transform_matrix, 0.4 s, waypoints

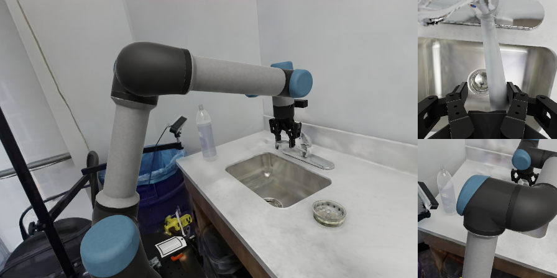R 661 100 122, 0 0 -100, 2 -100 0, 55. Camera 71 -441 452, 41 85 -33, 86 -48 -16
matrix: 1.000 0.016 0.003 0.661 0.016 -1.000 0.000 0.100 0.003 0.000 -1.000 0.122; gripper: 0.055

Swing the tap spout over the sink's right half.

matrix: 0.984 -0.179 0.002 0.662 -0.179 -0.984 -0.003 0.129 0.003 0.003 -1.000 0.125
